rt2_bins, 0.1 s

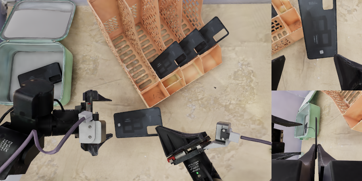R 263 -57 215, 86 45 -22, 6 -53 -85, 3. L 289 85 204, 4 -87 -49, -100 -2 -4, 88. Camera 299 1 713, 13 2 -99, -1 -100 -2

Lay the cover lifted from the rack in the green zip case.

0 124 130 128 129 128 128 255 125 119 127 125 126 126 0
